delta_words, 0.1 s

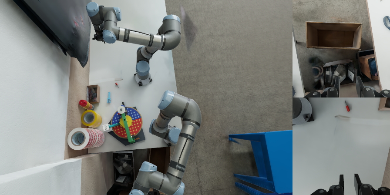R -307 1039 727, 0 100 -1, -97 0 -24, 20. L -15 1077 -277, 9 99 -9, -6 -9 -99, 29. Camera 1429, 0 96 26, 100 0 0

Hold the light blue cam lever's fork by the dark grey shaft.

R right 0 tipaway 0 open 1 L left 17 down 4 away 17 cw 2
